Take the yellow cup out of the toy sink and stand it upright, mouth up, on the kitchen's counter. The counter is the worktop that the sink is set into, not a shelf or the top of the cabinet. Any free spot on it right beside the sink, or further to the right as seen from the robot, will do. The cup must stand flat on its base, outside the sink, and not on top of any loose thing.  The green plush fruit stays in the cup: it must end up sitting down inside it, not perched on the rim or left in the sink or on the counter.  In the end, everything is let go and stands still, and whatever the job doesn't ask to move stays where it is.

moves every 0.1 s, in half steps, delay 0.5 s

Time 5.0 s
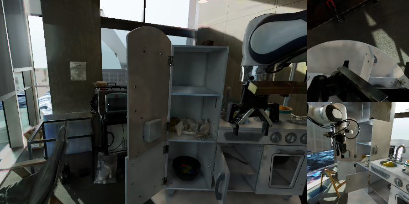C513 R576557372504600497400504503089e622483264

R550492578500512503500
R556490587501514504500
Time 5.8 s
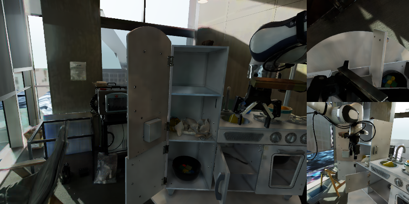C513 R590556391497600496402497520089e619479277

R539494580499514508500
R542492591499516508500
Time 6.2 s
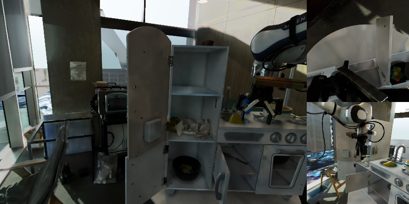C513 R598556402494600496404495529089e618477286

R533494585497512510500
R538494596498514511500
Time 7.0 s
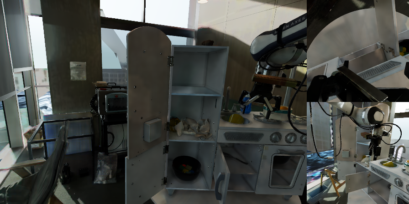C513 R609556421488599498410491542089e617478303

R521496583496508508500
R523494592494510509500
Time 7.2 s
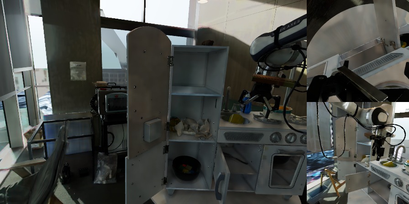C513 R612557426487599498411489545089e617478308

R518494575493508507500
R517496581495508506500
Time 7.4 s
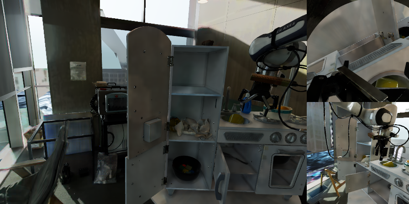C513 R615557434485599499414487549089e617480315

R513496584495508506500
R510494584495508506500
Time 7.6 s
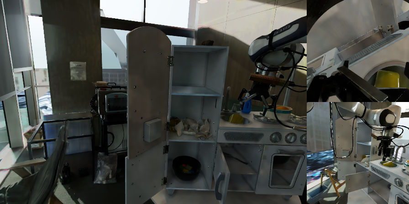C513 R616557437485599500415487550089e617481319

R509494579495508506500
R509494558495506503500
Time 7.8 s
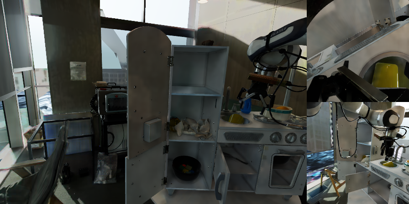C513 R618557445483599500416485553089e617484326

R506494550495504503500
R503492542495504503500
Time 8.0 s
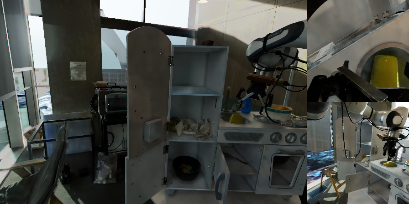C513 R619558448482598500417485554089e617486330

R500492539496504505500
R501492533496504505500
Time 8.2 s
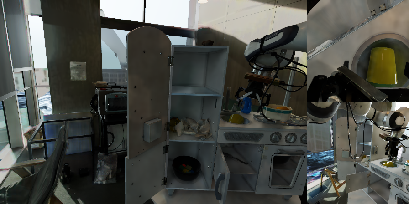C513 R620558455481598500418484555089e617489336

R502494530496504505500
R501494526495504503500
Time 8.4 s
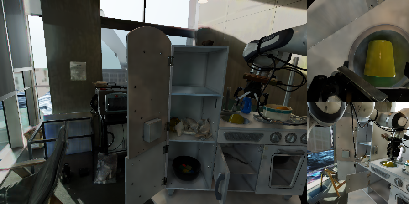C513 R620558458481598500419484556089e617491340

R500494524495504503500
R500494524495504503500
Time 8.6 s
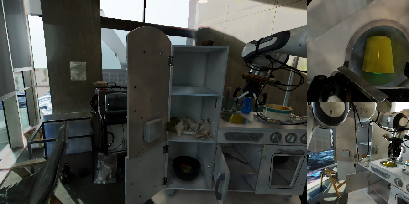C513 R621558462481598500419484556089e618494343

R498492521498504504500
R499492516
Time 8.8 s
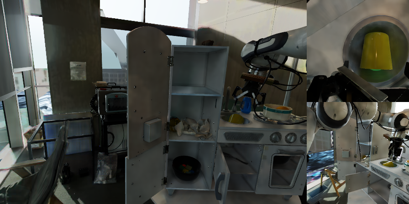C513 R621558464480598500419484557089e618496345

R499492508
R498492504
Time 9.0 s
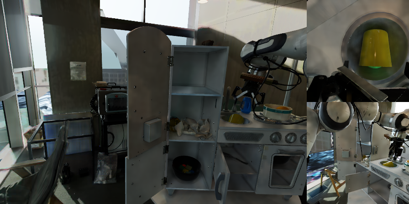C513 R621558465481598500420484557089e618497347

R498492501496502505500
R498492501496502505500
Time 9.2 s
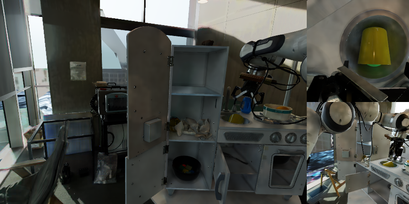C513 R621558466481598500420484558089e618498349

R500494503
hold
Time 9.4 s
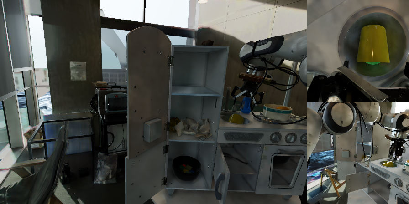C513 R621558468481598500420484558089e618499349

hold
hold
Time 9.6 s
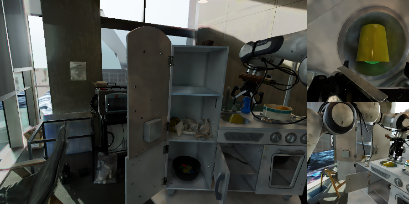C513 R621558468480598500420484558089e618500350

hold
hold
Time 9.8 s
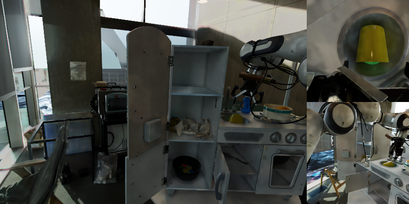C513 R621558468479598499421484558089e619500350

hold
hold
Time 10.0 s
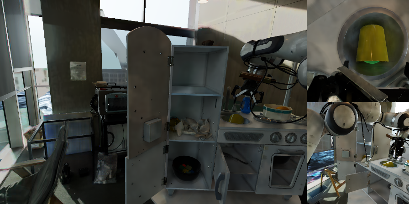C513 R621557468479598499421483559089e619501351

hold
hold
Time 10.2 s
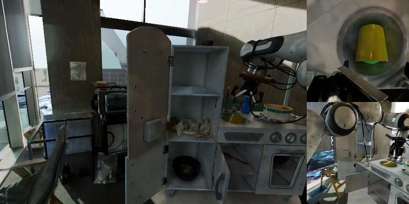C513 R621558468479598499421483559089e619501352

hold
hold
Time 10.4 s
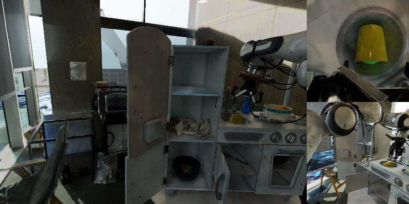C513 R621558468478598499421483559089e619501352

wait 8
R494530499497500500500
R487558502495500496500
R488558504
R487572509497500495495
R489576515499500496495
R491570516501500494495
R492566513503500493500
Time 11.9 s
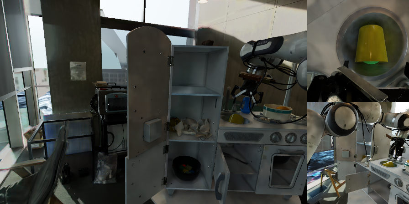C513 R620559468478598497421484559089e619502352

R494556512503500493500
R497548510503500493500
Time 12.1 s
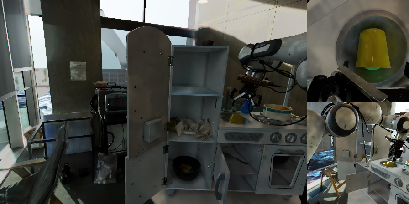C513 R619563467478597495421485559089e619502352

R500536510503500493500
R501532509504500495500
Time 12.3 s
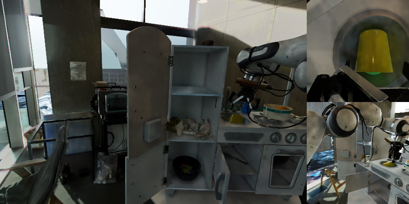C513 R618567467478597494421485559084e618503353

R501530512505500494500
R501530512505500494500
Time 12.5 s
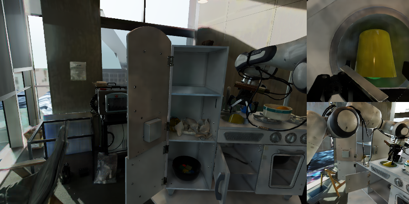C513 R617572468478597494421486559083e618503353

R498530511504500495500
R497528510504500495500
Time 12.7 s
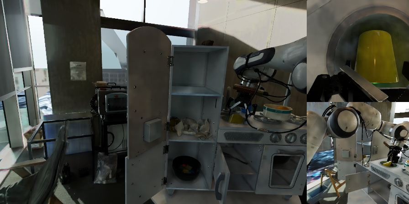C513 R616575468478597493421486559083e617503353

R498528511504500495500
R501522512504500495500
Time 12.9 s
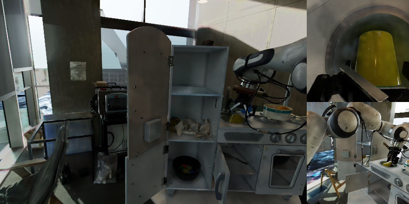C513 R616576468478597493421486559083e617503354

R502518510504500495500
R504514512504500495500
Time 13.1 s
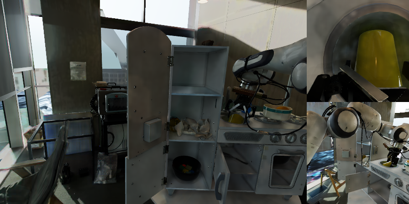C513 R615578468478597494421486559083e617503354

R504512512505500494500
R504512512505500494500
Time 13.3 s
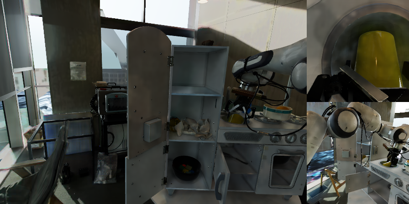C513 R615579468478597494421486559083e617503354

R504512512504500495500
R505510507
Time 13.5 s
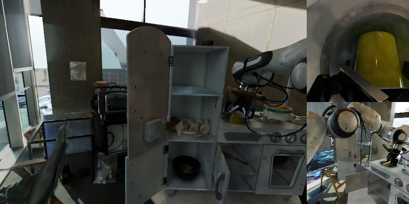C513 R614580468478597493421486559083e617503354

R506508505
R507504503
R506502501
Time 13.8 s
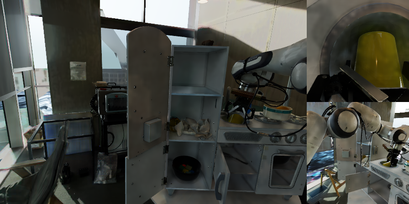C513 R614580468478597494421486559083e617503354

R504500502
R503500500
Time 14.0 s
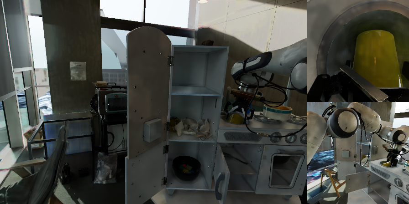C513 R614581469478597495421485559083e616503354

hold
hold
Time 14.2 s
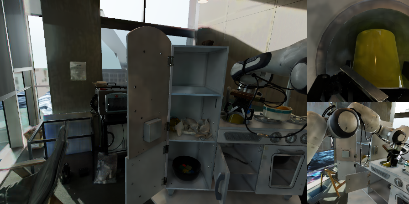C513 R614581469479598495420486559083e616503354

hold
hold
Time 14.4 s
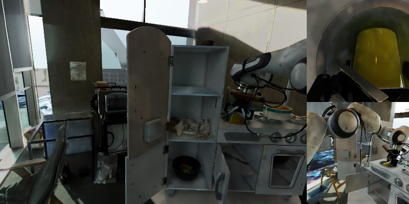C513 R615581469480598495420486559083e616504354

R500500500500500500460
R500500500500500500460
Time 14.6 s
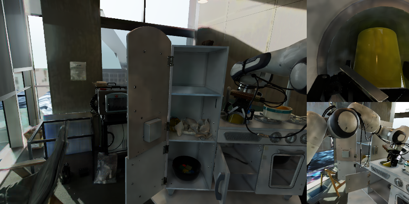C513 R615581469480598495420487559083e616504354

R500500500500500500460
R500500500500500500460
R500500500500500500460
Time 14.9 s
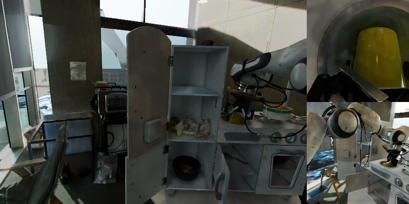C513 R615582469480598495420487559083e616504354

R500500500500500500460
hold
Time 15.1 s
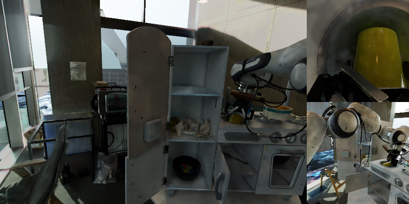C513 R615582469480598495420487559077e616504354

hold
hold
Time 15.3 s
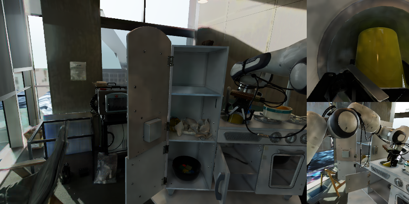C513 R615582469480598495420487559072e616504354

hold
R507468503502500496490
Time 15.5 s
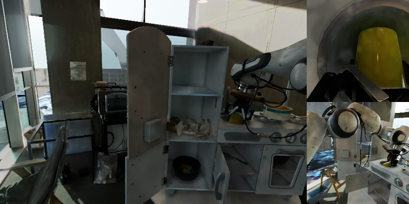C513 R615582469480598495420487559072e616504354

R512434504505502494490
R522390504511504488490
R530354498514504485490
R536364478520506476490
R538388461525510470490
R536430448529510465490
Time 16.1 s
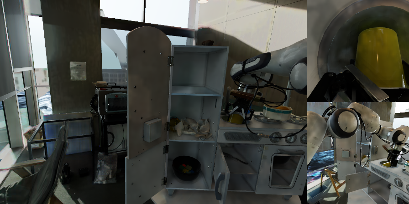C513 R616581470481598496420487559072e616503354

R531466437530510467490
R530488428530510467490
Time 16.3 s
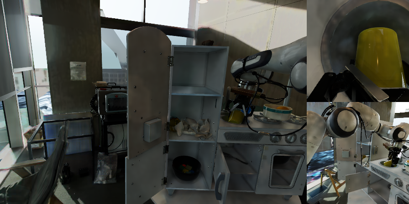C513 R618572472486599501421488560072e616501352

R531498422532510465490
R530500421533510467490
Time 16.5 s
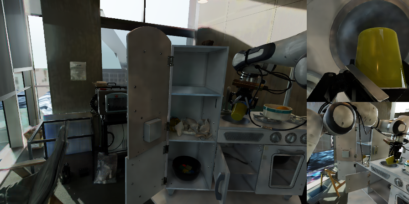C513 R621564472492599506421490560072e615499349

R526498418533508467490
R524498422534508469490
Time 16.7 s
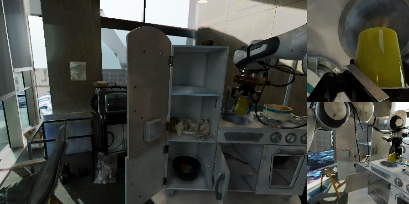C513 R626556471506598517422494563072e614492340

R523498425534508469490
R521502432534508469490
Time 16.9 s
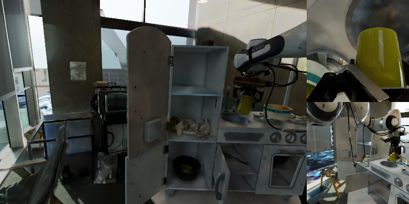C513 R629556469517595525424497565072e613487333

R518504436534508469490
R517504441534508469490
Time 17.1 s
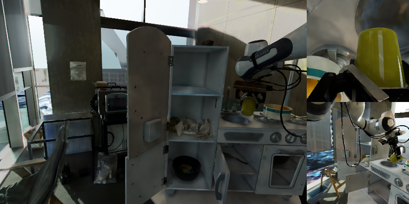C513 R632556466528590532426499567072e613484326

R515504445533508467490
R514506451533508467490
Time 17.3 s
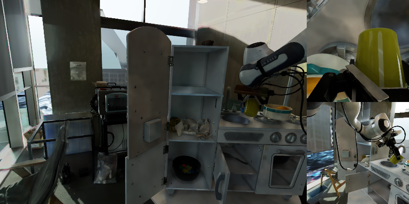C513 R634555463536585538427500569072e614482321

R513508456531508471490
R516506460524508476490
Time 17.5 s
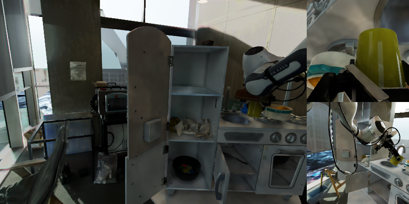C513 R637555460546577544430501571072e615480316

R513504466516506484490
R512500472509506489490
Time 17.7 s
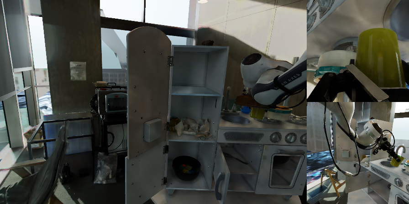C513 R639556458554568549432501573072e616479313

R511500478506504491490
R511502480504504492490
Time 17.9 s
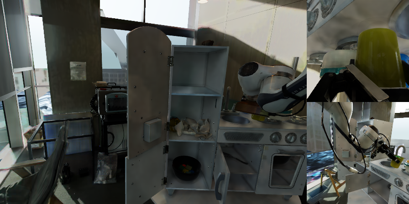C513 R639558456560558554433501574072e616479311

R509506481504504492490
R510504483503504493490
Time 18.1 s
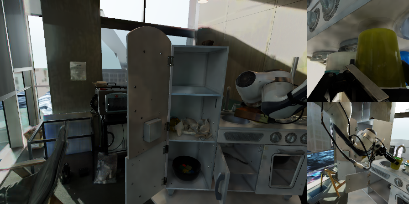C513 R640560454565550557434500575072e615479311

R509502484501504494490
R508500487
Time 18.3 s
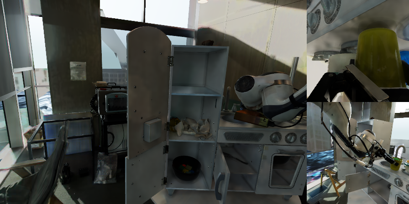C513 R640561453566548558435499576072e615479311

R508500487
R508500487
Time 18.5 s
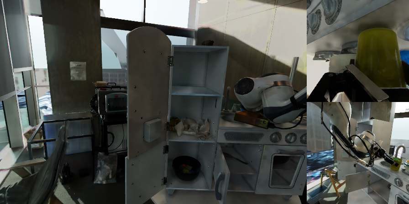C513 R640561453567547558435499576072e615479311

R508500487
R506500488
